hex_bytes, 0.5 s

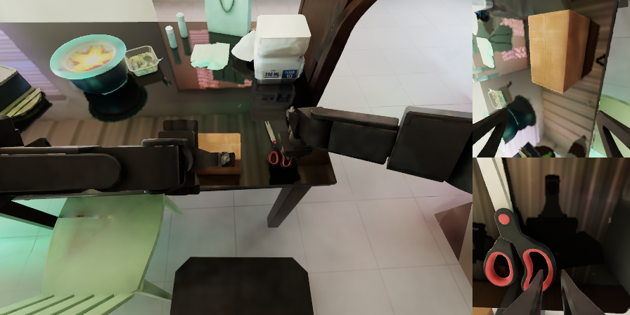R 172 557 325, 0 100 0, 99 0 12, 19. L -103 405 239, 5 81 58, 1 58 -81, 99. Base. Camera 577, 0 87 50, 100 0 0

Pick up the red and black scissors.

8047F985D8027F97F6CDA8008008008008008000008008007FB
